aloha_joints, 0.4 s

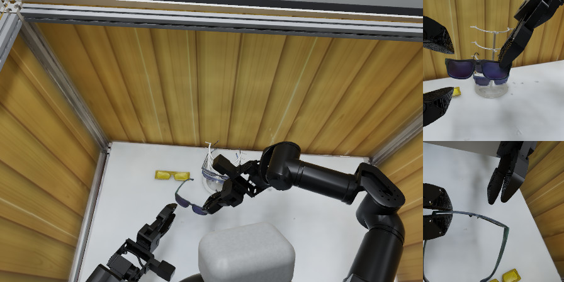R joints -78 -35 89 -105 -84 50 19, 325 71 181, -23 65 -72, 90 -15 -42, 4. L joints 52 26 16 -138 -61 -20 -19, 315 176 185, 76 -49 -42, -39 17 -91, 53. Camera 41 60 1270, 45 -1 -89, 2 -100 1
[0.907, 0.454, 0.273, -2.416, -1.071, -0.347, -0.327, 0.57, -1.368, -0.616, 1.562, -1.836, -1.468, 0.871, 0.337, 0.04]

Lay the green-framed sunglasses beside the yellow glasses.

[0.913, 0.449, 0.274, -2.411, -1.076, -0.353, -0.314, 0.58, -1.365, -0.609, 1.565, -1.829, -1.467, 0.869, 0.342, 0.00]
